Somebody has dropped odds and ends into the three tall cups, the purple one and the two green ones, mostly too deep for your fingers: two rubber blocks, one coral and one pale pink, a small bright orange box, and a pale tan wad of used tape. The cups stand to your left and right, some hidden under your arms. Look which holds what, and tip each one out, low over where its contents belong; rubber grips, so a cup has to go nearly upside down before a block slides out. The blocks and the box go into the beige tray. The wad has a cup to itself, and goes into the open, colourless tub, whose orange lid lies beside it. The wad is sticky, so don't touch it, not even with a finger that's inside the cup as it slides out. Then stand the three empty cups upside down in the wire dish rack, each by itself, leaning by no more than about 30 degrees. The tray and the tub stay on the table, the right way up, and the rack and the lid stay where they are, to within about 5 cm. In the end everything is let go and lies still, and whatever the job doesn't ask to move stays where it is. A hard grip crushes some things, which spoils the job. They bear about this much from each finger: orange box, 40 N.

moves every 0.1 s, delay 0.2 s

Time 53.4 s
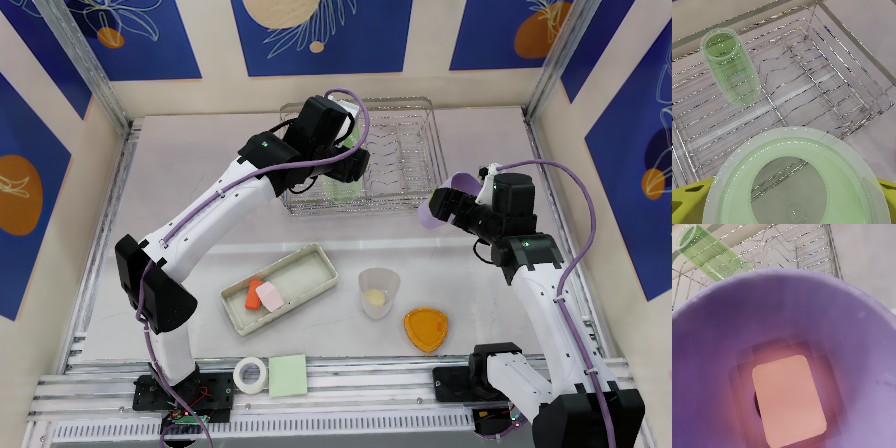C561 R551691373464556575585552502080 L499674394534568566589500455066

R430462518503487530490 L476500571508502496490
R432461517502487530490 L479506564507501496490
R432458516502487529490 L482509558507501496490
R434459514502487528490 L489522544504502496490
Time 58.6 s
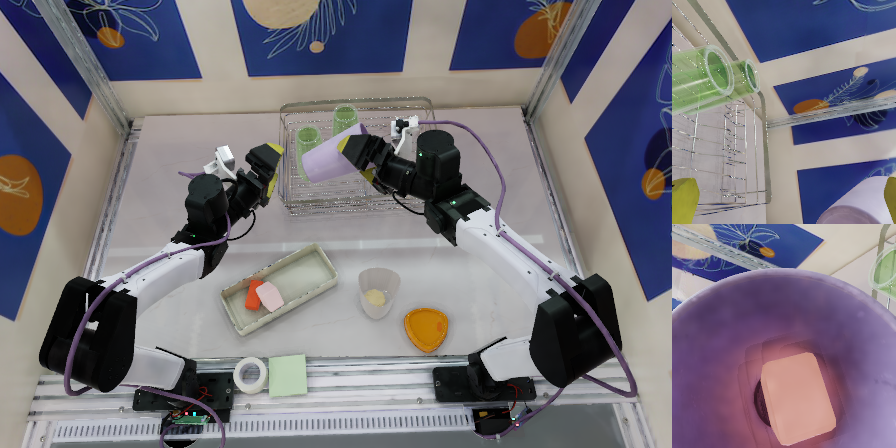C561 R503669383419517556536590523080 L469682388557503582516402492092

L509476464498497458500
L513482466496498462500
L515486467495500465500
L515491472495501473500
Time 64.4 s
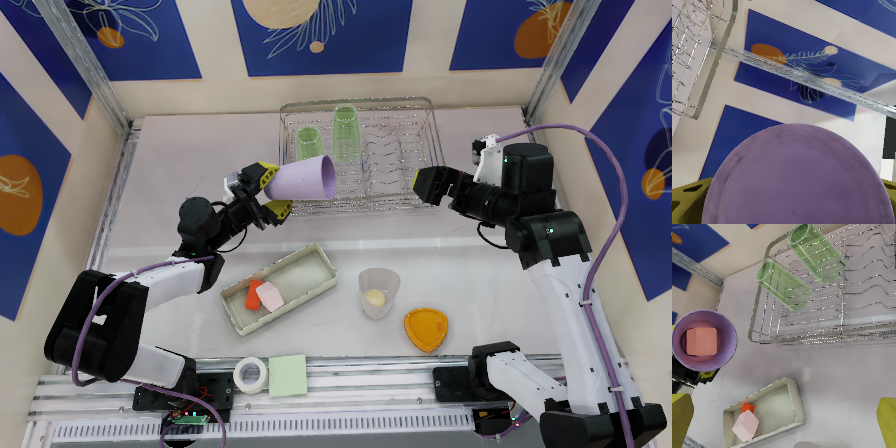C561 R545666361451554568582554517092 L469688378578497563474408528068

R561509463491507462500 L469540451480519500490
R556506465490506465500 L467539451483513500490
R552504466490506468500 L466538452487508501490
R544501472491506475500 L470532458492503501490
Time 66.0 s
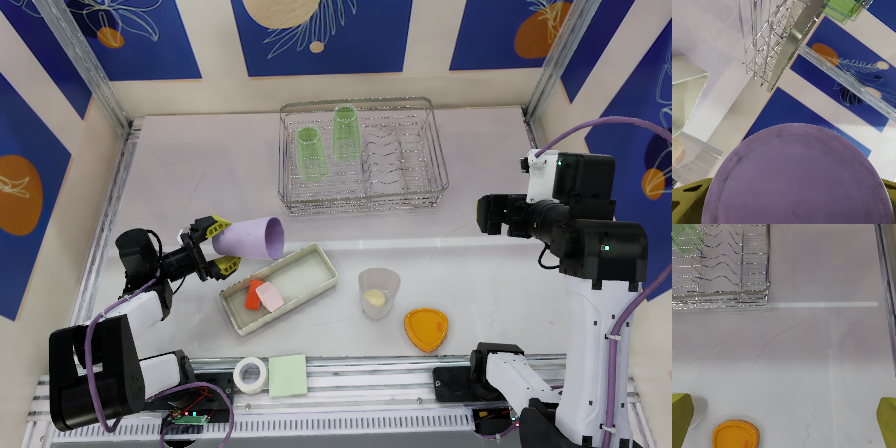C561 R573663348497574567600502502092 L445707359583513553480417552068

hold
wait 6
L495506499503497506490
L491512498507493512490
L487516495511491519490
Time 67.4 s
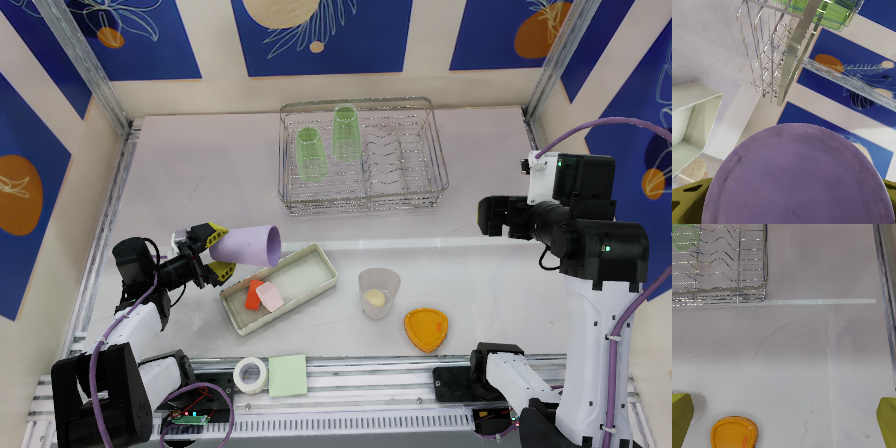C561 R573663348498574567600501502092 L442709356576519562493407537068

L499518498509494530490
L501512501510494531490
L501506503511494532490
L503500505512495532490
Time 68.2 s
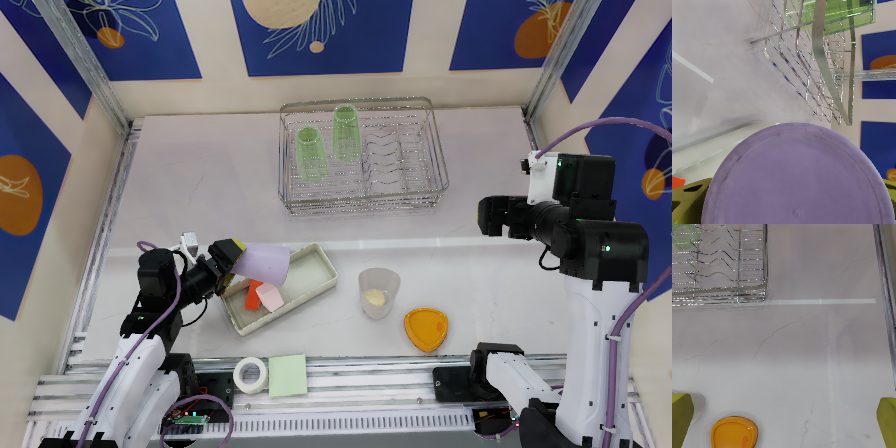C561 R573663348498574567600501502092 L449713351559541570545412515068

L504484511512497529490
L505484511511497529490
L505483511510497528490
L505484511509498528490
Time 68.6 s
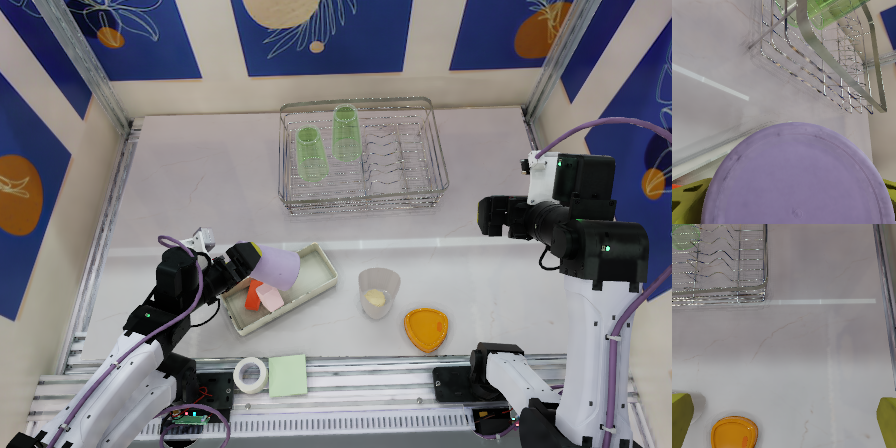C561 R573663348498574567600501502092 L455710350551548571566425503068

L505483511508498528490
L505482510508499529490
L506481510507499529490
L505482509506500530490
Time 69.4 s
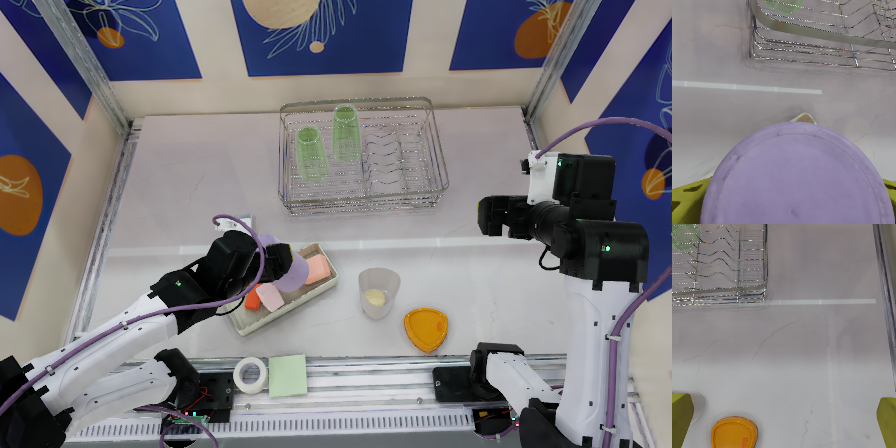C561 R573662348498574567600501502092 L466705351530567568594468489068

L522466508506501518490
L510476507506499512490
L500486506505497509490
L493494505504496508490
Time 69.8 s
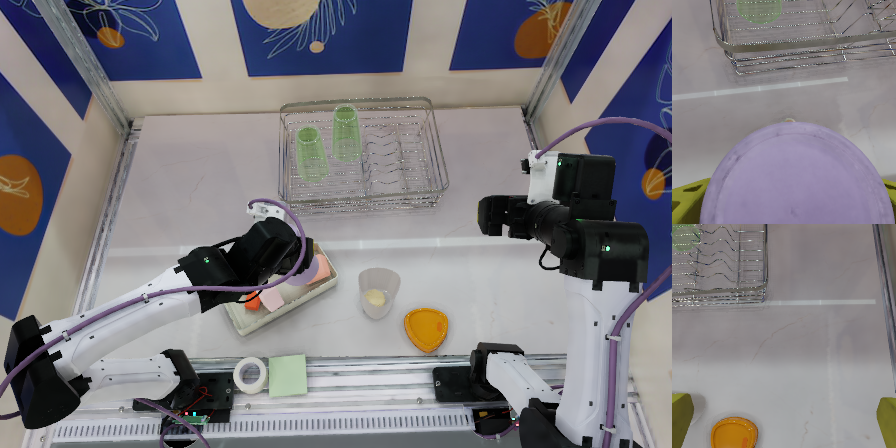C561 R573662348498574567600501502092 L476696352525569568597484482068

L494495505504496507490
L497493506504497505490
L499492506505497504490
L499492506505497503490
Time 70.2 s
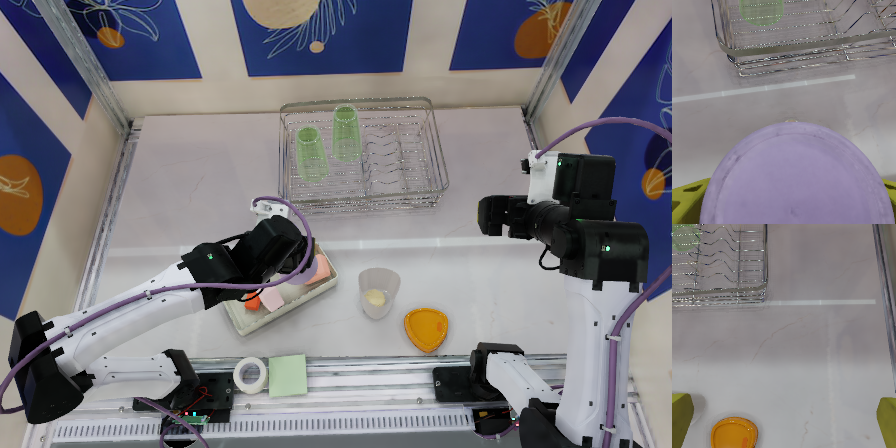C561 R573662348498574567600501502092 L475696352521570568598488483068

L499494504504498502490
L498496503502498501490
L499498502
L500500501
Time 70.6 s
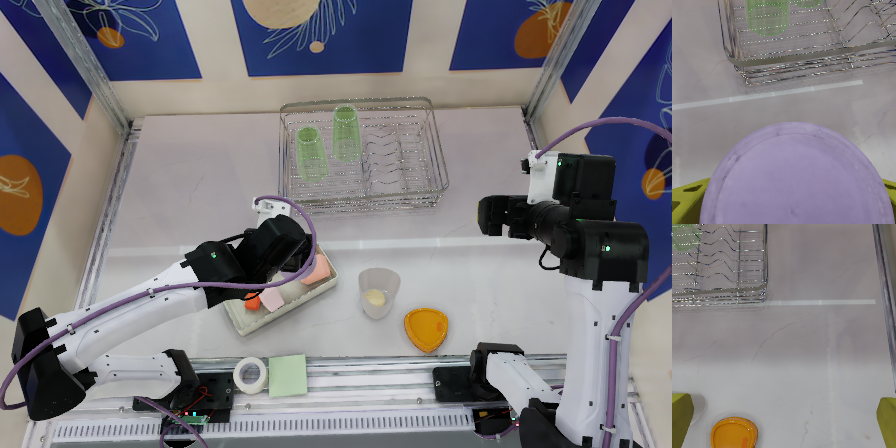C561 R573662348498574567600501502092 L475694353518568571598491484068

hold
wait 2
L506494510499500501490
L512487521499500503490
L524476539500500503490
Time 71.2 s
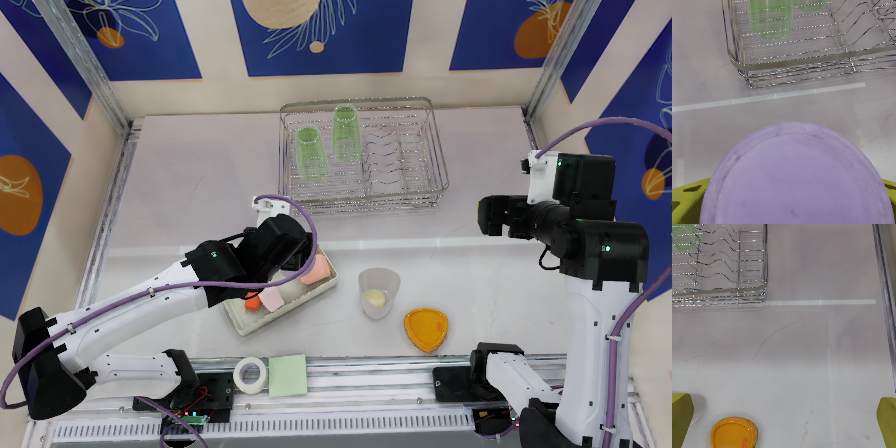C561 R573662348498574567600501502092 L475694353517568571598492484068

L529471551
L532475561499500503490
L533481564499501503490
L533491567498501503490
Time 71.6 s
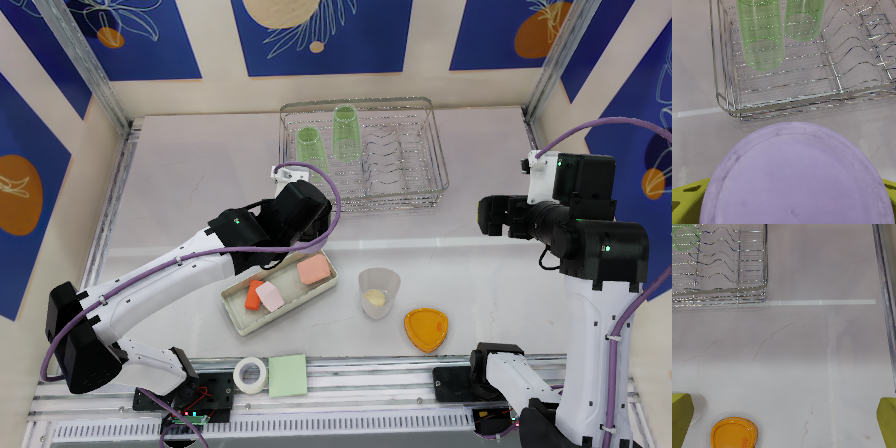C561 R573662348498574567600501502092 L485684370514567573599494487068

L532499569498501502490
L529505568499501501490
L526510567500501500490
L521517556500501499490
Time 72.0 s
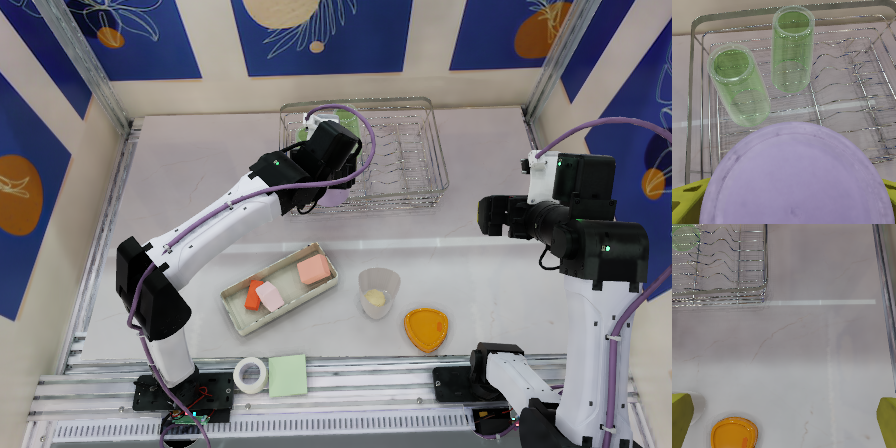C561 R573662348498574567600501502092 L497680394511565575599496489068

L518522547501501498490
L510536530497500499490
L507545520495500500490
L506546515496500499490
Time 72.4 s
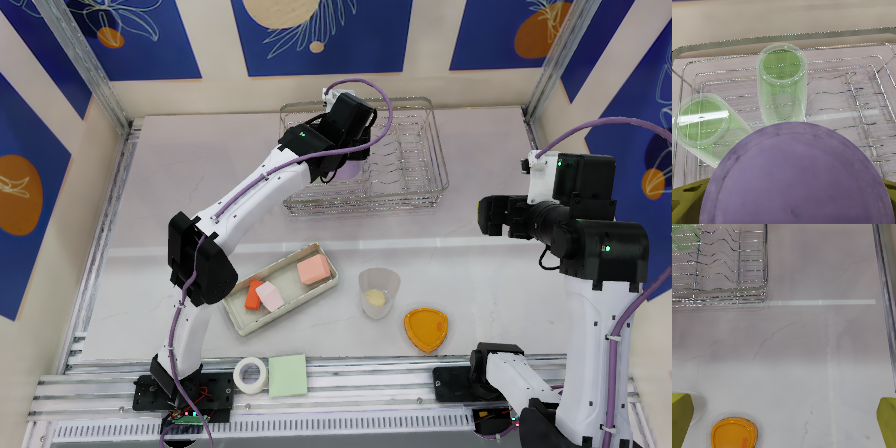C561 R573662348498574567600501502092 L502687409508565575600498491068

L506547513497499498490
L506547511497499497490
L506548511497499497490
L505542509498499496490
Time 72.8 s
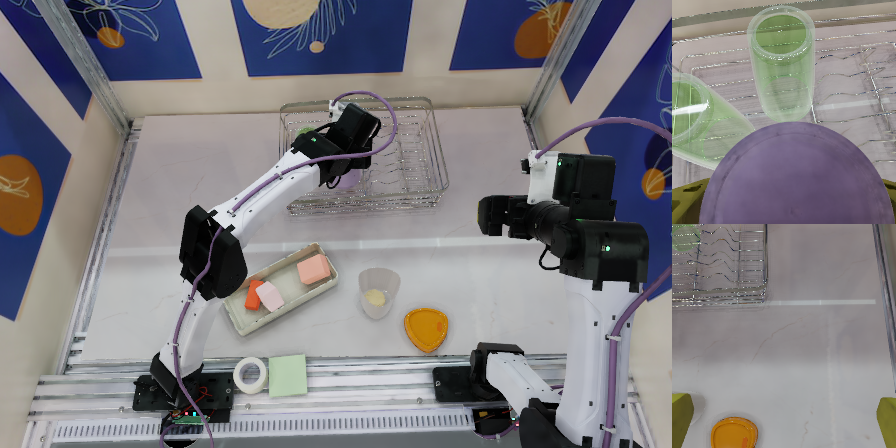C561 R573662348498574567600501502092 L503700411505569572600502491068

L503535507499499496490
L503527507500499495490
L503523507500499495490
L502522506500499495490
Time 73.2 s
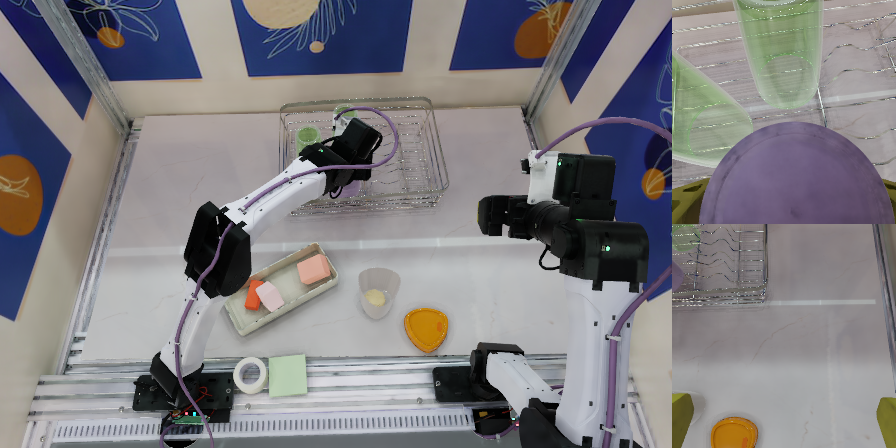C561 R573662348498574567600501502092 L503709411504571571600503491068

L502523505499499495490
L501523504499499496490
L501520504499499496490
L501518504499499496490
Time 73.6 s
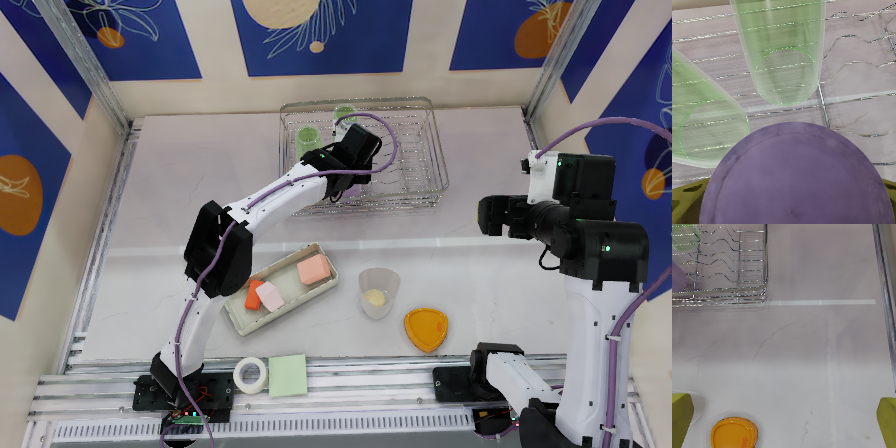C561 R573662348498574567600501502092 L503712411504571571600503492068

L500517504498499497490
L501508503499500497490
L501499503500500498490
L501499503501500497514
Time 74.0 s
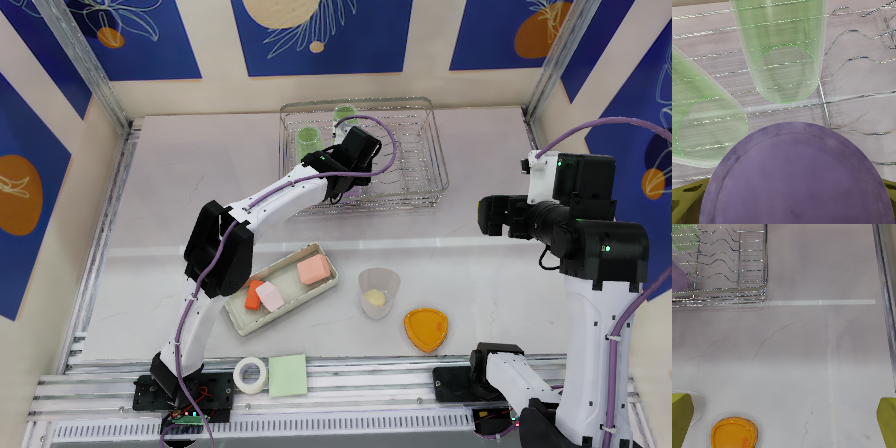C561 R573662348498574567600501502092 L503713411504570571600503492068

L501499503500500497513
L501499503500500497512
L501499503
L501499503
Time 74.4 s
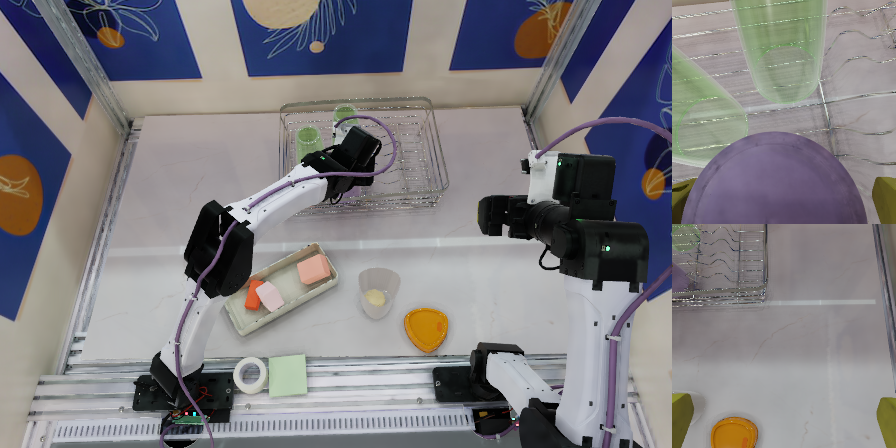C561 R573662348498574567600501502092 L503713411504570571600502492080

L501499503
L497486491500499497500
L493473479500498497500
L491463468499498498500
L489455459
L492450456499499501512
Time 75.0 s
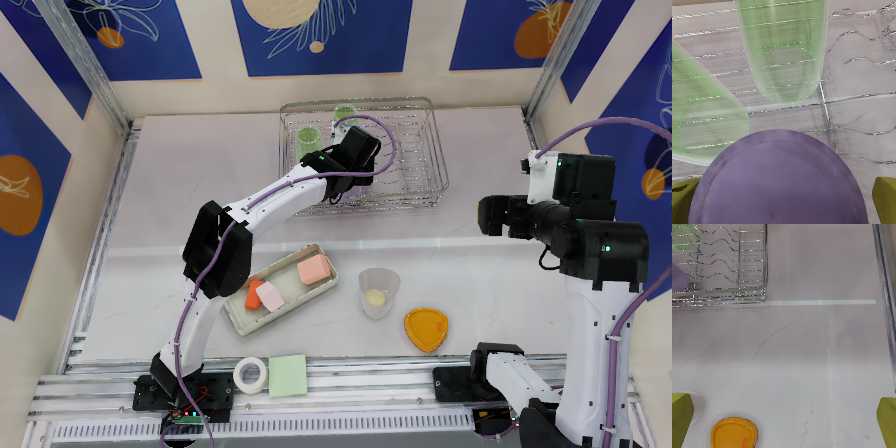C561 R573662348498574567600501502092 L502710409504570571600501493080

L492453455498499503513
L490460457496499505507
L489459460497498505500
L490456465499499503500
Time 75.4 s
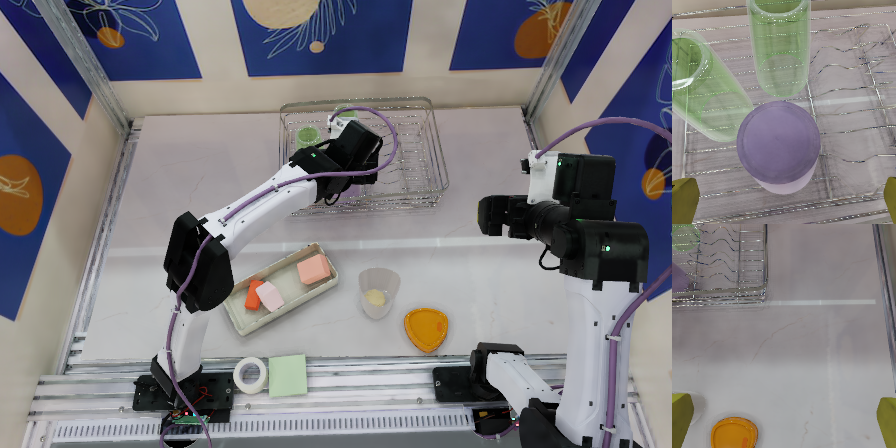C561 R573662348498574567600501502092 L503695399507570571600499492092

L492455470501499501500
L492467478
L490480485
L489491489
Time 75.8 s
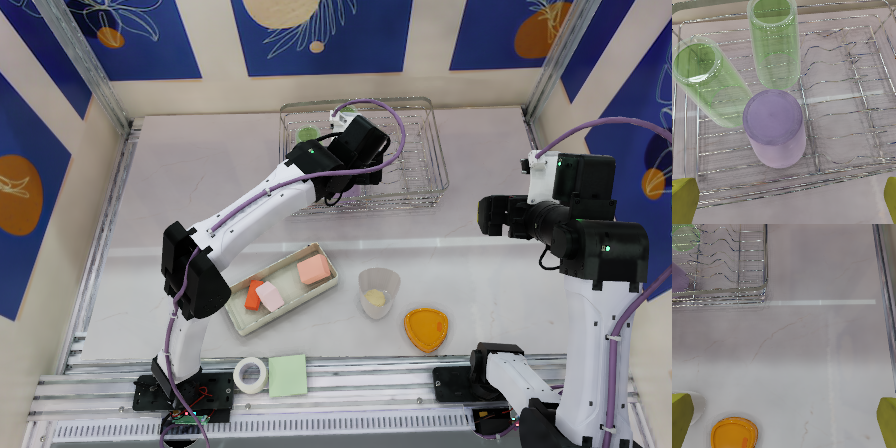C561 R573662348498574567600501502092 L504683392508569572600498491092

L490494490
L492492491
L492492492
L494491493
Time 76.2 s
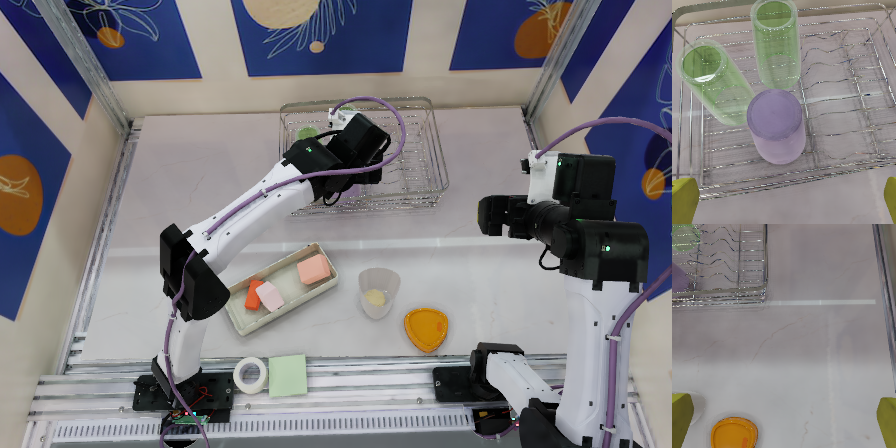C561 R573662348498574567600501502092 L503683391506570571600500492092

L496491495
L498495497
hold
hold
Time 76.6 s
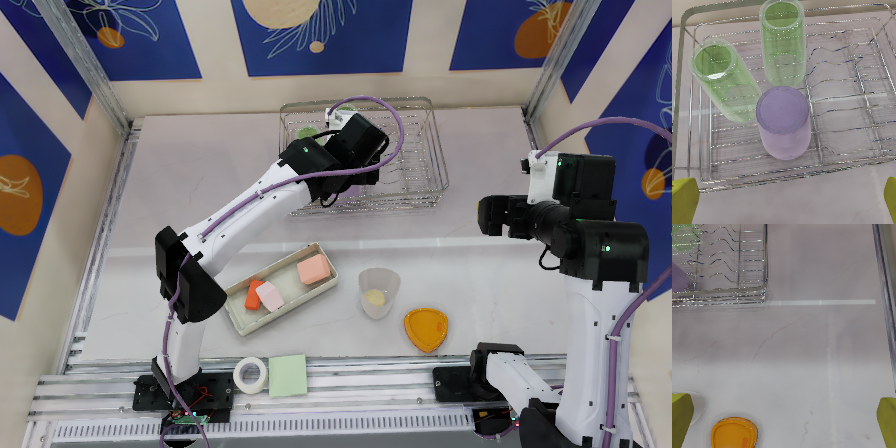C561 R573662348498574567600501502092 L501681389505570571600500493092

L501502500
L501502501
L501502501
L501502501
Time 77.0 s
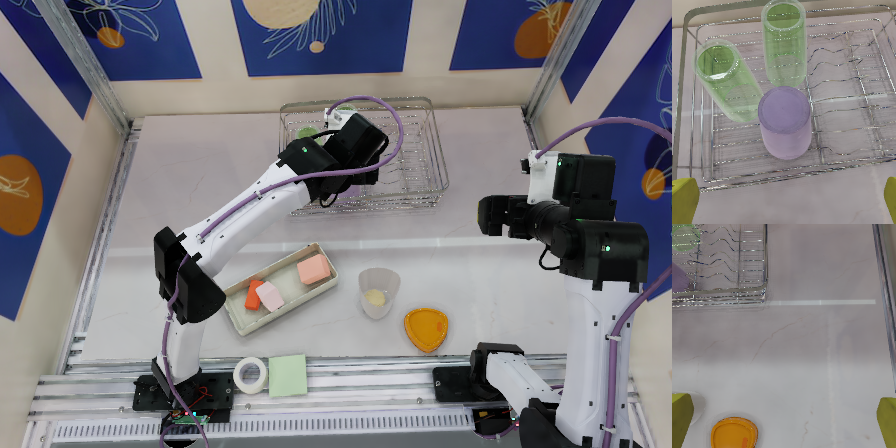C561 R573662348498574567600501502092 L501681389505570571600501493092

L501502501
L501502500
hold
hold
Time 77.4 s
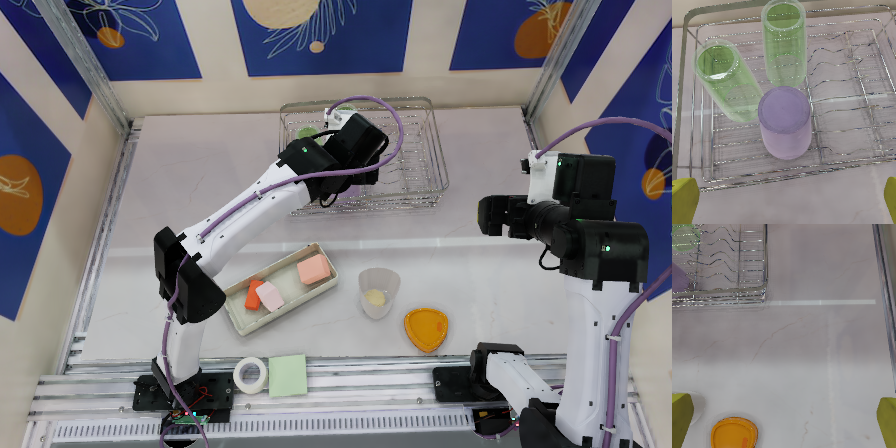C561 R573662348498574567600501502092 L501681389505570571600501493092

hold
hold
hold
hold
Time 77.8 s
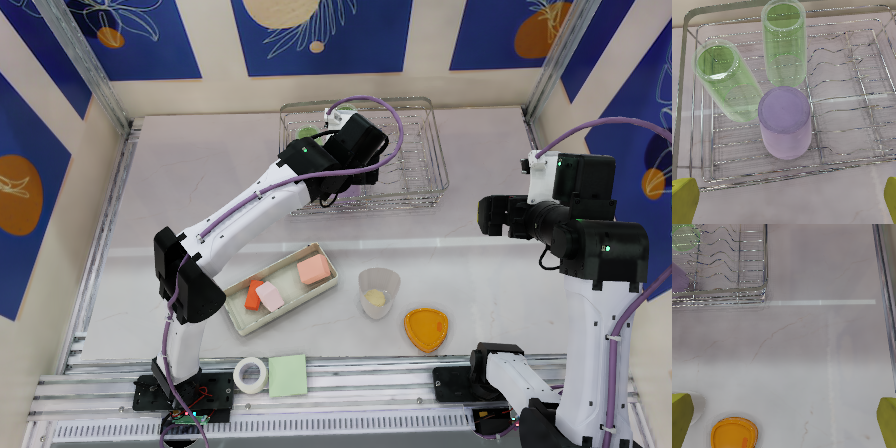C561 R573662348498574567600501502092 L501681389505570571600501493092

done
